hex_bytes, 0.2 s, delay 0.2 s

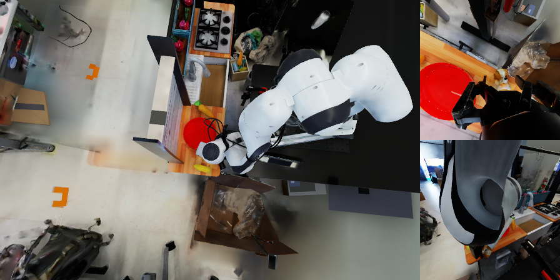R 72 1120 151, 15 99 6, 38 0 -92, 80. Camera 1144, 2 98 21, 100 -2 0

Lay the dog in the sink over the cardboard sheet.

7FE8027FB8177FC8068A6
